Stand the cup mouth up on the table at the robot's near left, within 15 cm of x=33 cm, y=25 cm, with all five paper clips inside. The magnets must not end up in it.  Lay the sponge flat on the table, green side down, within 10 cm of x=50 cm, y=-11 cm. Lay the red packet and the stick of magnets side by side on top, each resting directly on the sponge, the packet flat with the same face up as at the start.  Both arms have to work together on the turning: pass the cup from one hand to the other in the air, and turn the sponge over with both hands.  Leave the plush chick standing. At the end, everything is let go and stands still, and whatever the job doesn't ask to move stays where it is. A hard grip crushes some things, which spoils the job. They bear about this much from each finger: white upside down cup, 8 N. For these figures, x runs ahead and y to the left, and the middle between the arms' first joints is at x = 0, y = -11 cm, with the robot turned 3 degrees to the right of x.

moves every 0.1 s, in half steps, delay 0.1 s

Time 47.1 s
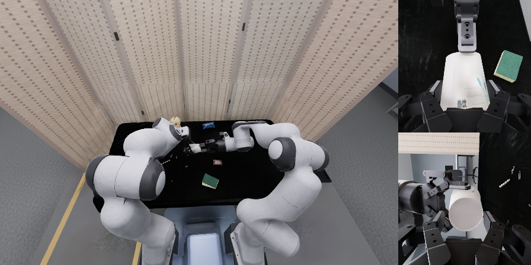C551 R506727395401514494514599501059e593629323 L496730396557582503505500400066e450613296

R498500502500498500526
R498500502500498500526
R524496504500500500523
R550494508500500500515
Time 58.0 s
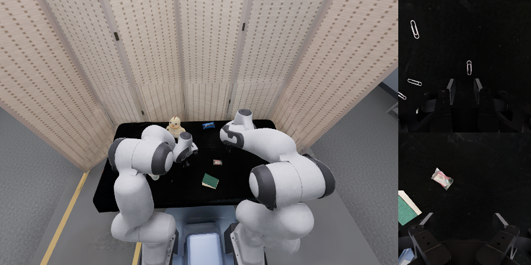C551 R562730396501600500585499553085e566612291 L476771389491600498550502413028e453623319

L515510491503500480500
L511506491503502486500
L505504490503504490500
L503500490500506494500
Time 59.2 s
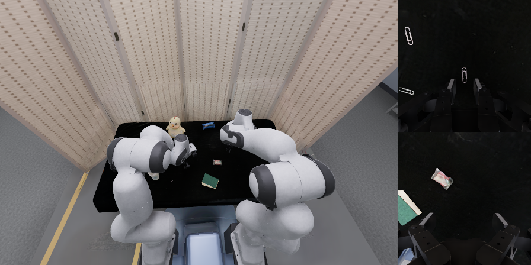C551 R562730396501600500585499553085e566612291 L479773388501600499550499413028e451623320

L498492500
L498496500
hold
hold
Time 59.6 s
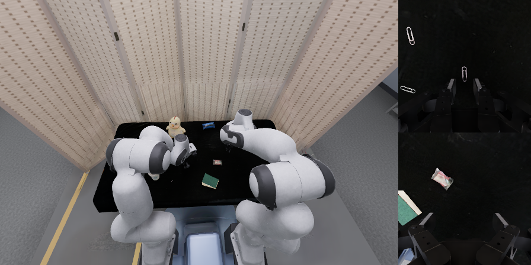C551 R562730396501600500585499553085e566612291 L479772388501600500550499413028e451623320

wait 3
L504506502
L506510504500496502500
L508512507
L511518509500494502500
L513522511500492502500
L515524513500492502500
L513528517500492502500
L511532519502494502500
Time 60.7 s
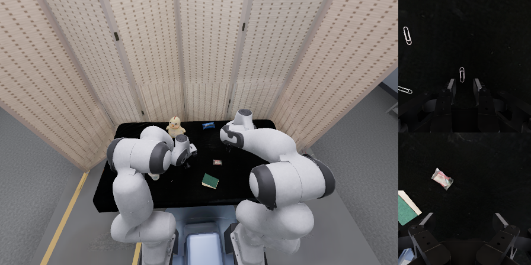C551 R562730396501600500585499553085e566612291 L479773387501600499551499414028e452623320

L509532519502494502500
L507532519
L507532519
L505530518
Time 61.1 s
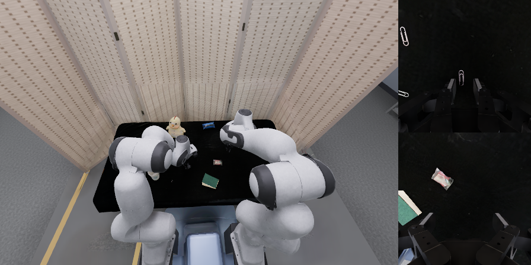C551 R562730396501600500585499553085e566612291 L480775387501600499552498415028e452624322

L505530518
L505530516
L505530516
L505530516
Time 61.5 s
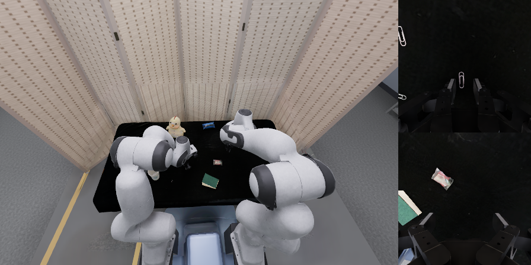C551 R562730396501600500585499553085e566612291 L480777388501600499552498415028e453625323

L505530516
L505532516
L500500500500500500500
hold
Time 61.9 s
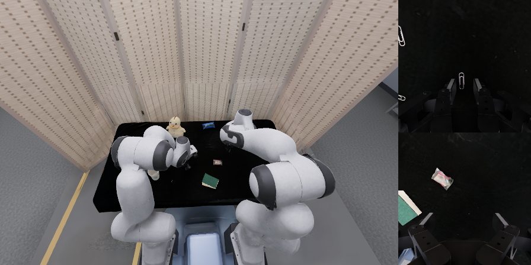C551 R562730396501600500585499553085e566612291 L480778388501600499553499415028e453626324

hold
hold
L500502500
L500506500
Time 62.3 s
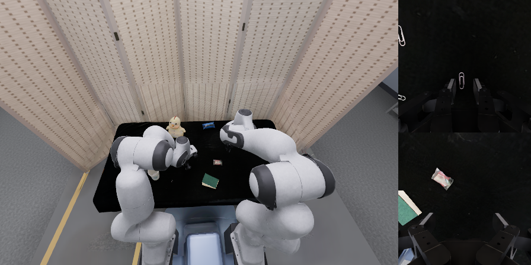C551 R562730396501600500585499553085e566612291 L480778388501600499553499415028e452626324

L500506500500500500472
L500506500500500500472
L500506500500500500475
L502506498500502502484
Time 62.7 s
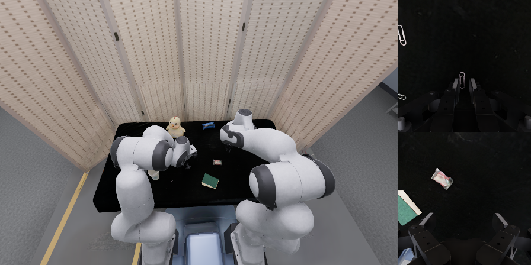C551 R562730396501600500585499553085e566612291 L480778388502600499553499415012e452626324

L502506498500502502493
L502506498500502502493
L502506498500502500493
L502506498
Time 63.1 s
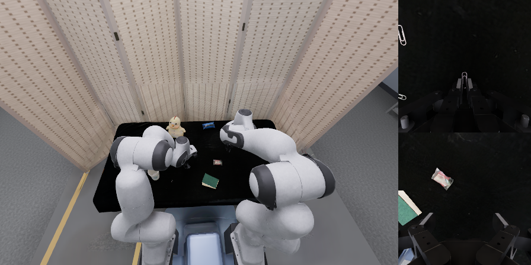C551 R562730396501600500585499553085e566612291 L480778388501600499553499415007e452626324

L502506498
L502506498
L502506498
L502506498
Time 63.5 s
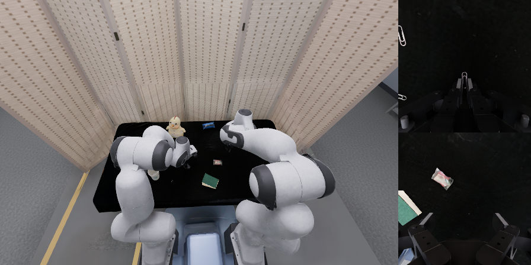C551 R562730396501600500585499553085e566612291 L480778388501600499552499415007e452625323

L502506498
L502506498
L498482498500496500493
L494458496500492500493
L469424488500486500493
L443392480500480502493
L408376469500478502493
L385372461500480502493
L383388453500482502493
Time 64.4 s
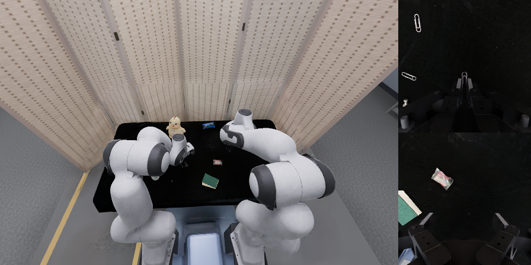C551 R562730396501600500585499553085e566612291 L473768386502600499559499420007e450620315

L391406452500486502493
L405420453500488502493
L411428455500488500493
L413432457500488500493
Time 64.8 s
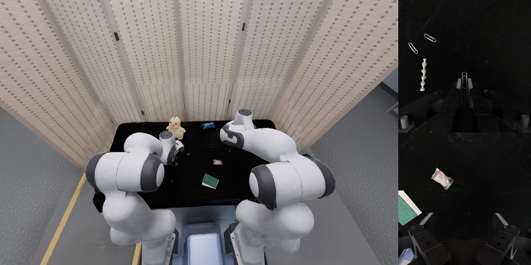C551 R562730396501600500585499553085e566612291 L458757381500600499566500425007e448614300

L413432459500488498493
L411440459500488498493
L411448459500486498493
L417456460500486498493
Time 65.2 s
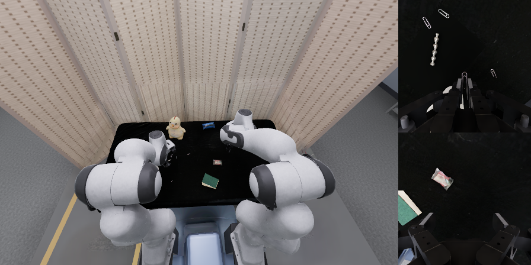C551 R562730396501600500585499553085e566612291 L445751377499600499570500429007e448612290

L438464467500490496493
L452480472500492496493
L462492477500494496493
L467500480500494496493
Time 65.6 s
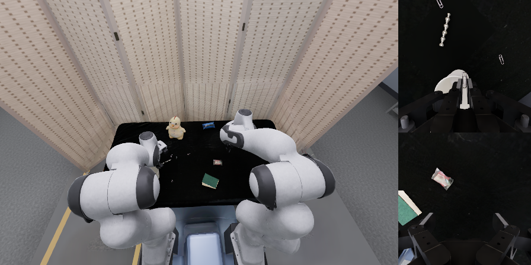C551 R562730396501600500585499553085e566612291 L435749373499600499574500433007e447611285

L469504484
L473504490502496498493
L476502494
L478504498504496498493
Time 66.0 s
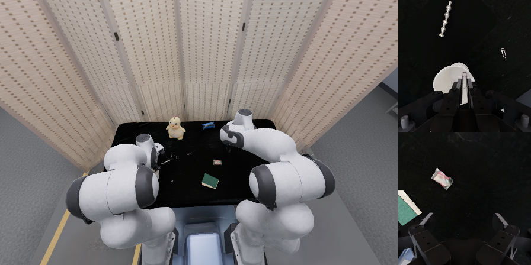C551 R562730396501600500585499553085e566612291 L431751370499600498576499435007e447611285

L476504500
L474506500
L476504500
L480500502
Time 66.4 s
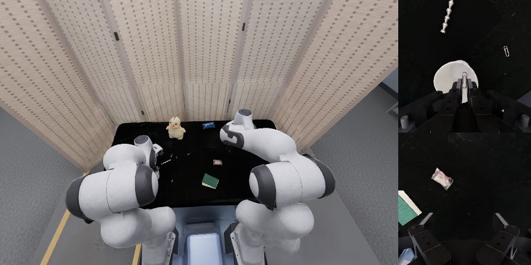C551 R562730396501600500585499553085e566612291 L429753369500600498577499437007e446611286

L486496503
L488494505
L490494505
L490494505
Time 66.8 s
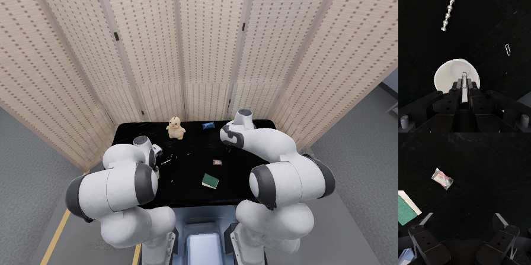C551 R562730396501600500585499553085e566612291 L429753369500600499578499437007e446611287

L490494505
L494494504
L498494502
L500496502
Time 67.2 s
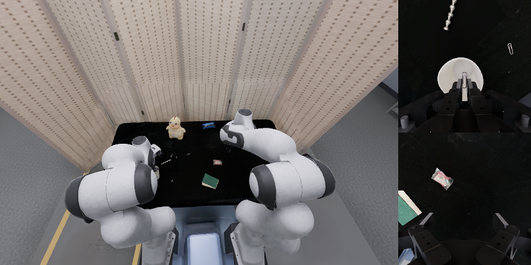C551 R562730396501600500585499553085e566612291 L427753369500600499577500436007e446611286

L502496502
L502496502
L502496502
L502496502
L502496502
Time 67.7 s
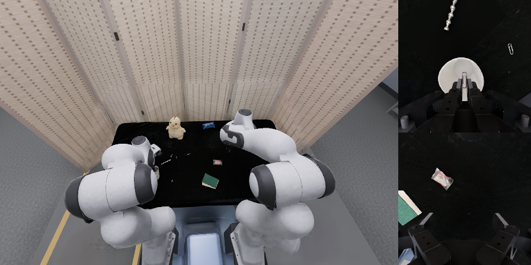C551 R562730396501600500585499553085e566612291 L427753369500600500577500436007e446611286

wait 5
L500514504
L497528512
L497540514
L497552516
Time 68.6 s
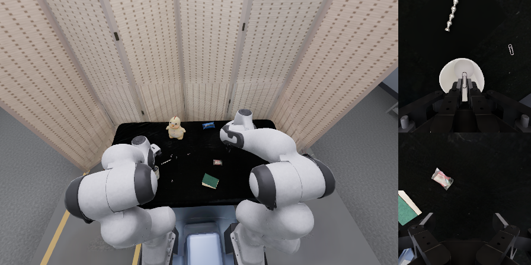C551 R562730396501600500585499553085e566612291 L427753370500600500577500437007e445611287

L495558514
L495558512
L495546510
L495532510
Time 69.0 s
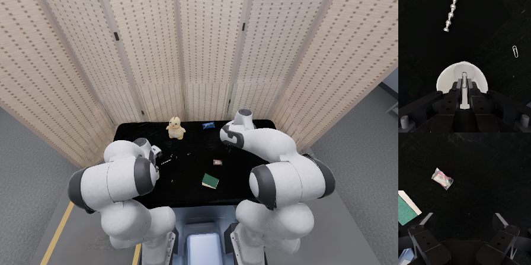C551 R562730396501600500585499553085e566612291 L427759370501600500577500437007e444612293

L493522510500498502514
L493514510500498502507
L493512508500498502506
L493512508
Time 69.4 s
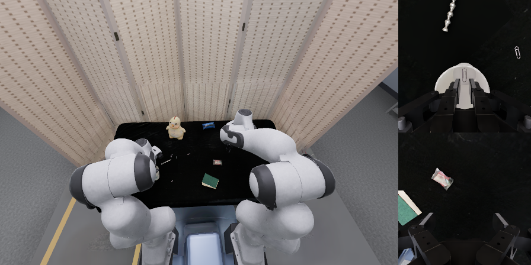C551 R562730396501600500585499553085e566612291 L427761371501600500577499437014e443613296

L494488506
L496462504
L519430491500494502500
L540404477498492502500
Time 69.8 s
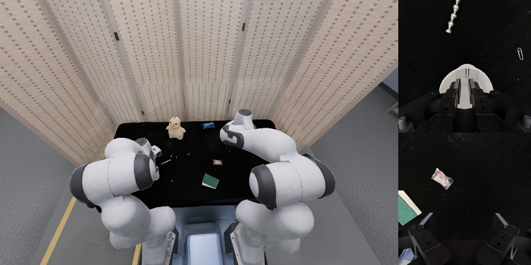C551 R562730396501600500585499553085e566612291 L426760372501600500577500437013e443613295

L569416461498486502500
L592438451500484500500
L605466438500482500500
L606494430498480498500
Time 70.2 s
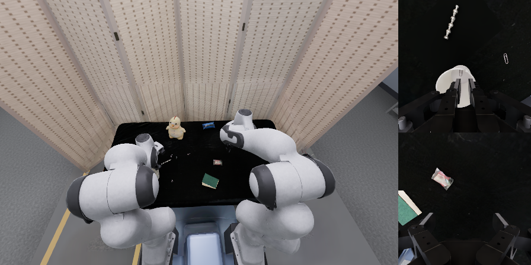C551 R562730396501600500585499553085e566612291 L434750371500600501580501441013e447611285

L602510429498476498500
L593516433498476500500
L578536446500474500515
L563554457502474500515
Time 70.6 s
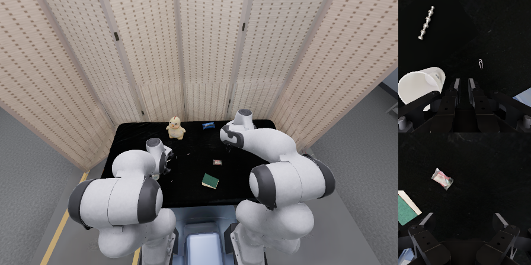C551 R562730396501600500585499553085e566612291 L448752364500600499586499448014e451611280

L549566464502474500513
L536558471500480498500
L526558478500484498500
L517554485500486498500
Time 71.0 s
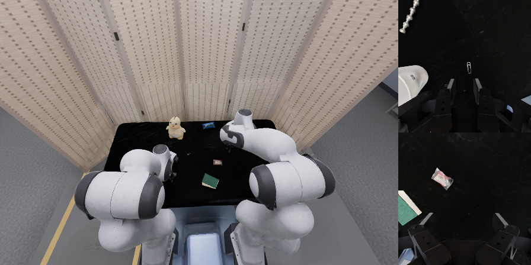C551 R562730396501600500585499553085e566612291 L454760360500600500590500457028e451611284

L511550489500488500500
L507546490498490500500
L505540490498490500500
L505532492498492500500
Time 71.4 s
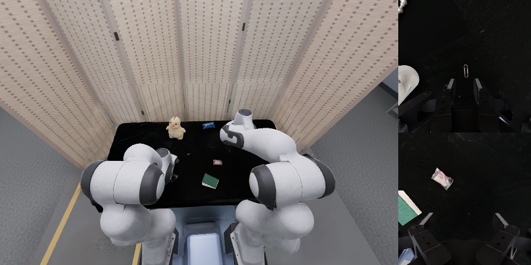C551 R562730396501600500585499553085e566612291 L455766359500600500592500462028e450612293

L506528494500494500500
L506524498500494500500
L506522498500494500500
L504522498500494500500
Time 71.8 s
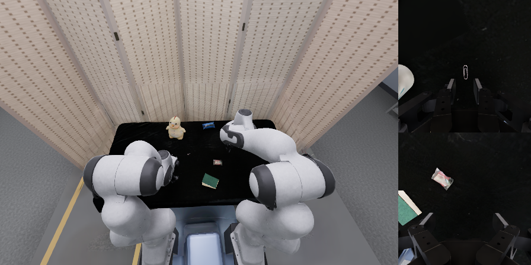C551 R562730396501600500585499553085e566612291 L455770358500600500593500464028e449613298

L504516498
L502510498
L500506500
hold
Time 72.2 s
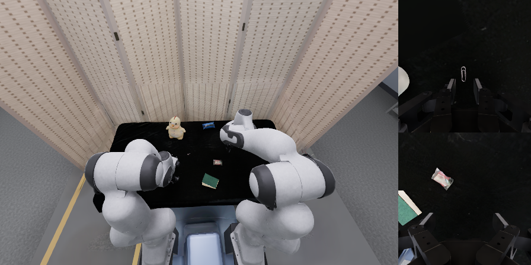C551 R562730396501600500585499553085e566612291 L456772358501600500594500465028e448614301

hold
hold
hold
hold
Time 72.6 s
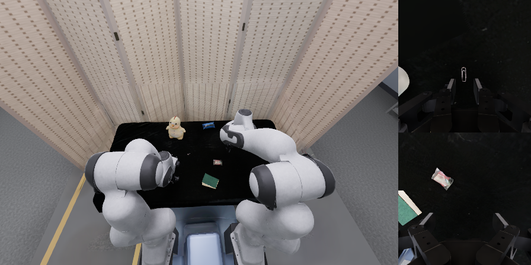C551 R562730396501600500585499553085e566612291 L456772358500600500594500465028e448614302

hold
hold
hold
L500504502
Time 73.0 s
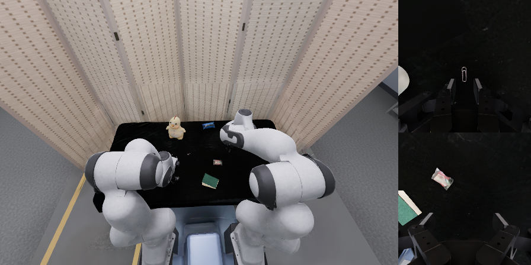C551 R562730396501600500585499553085e566612291 L456773358500600500594500466028e447615302

L502510506500498500500
L504512506
L505516508498496500500
L507518511
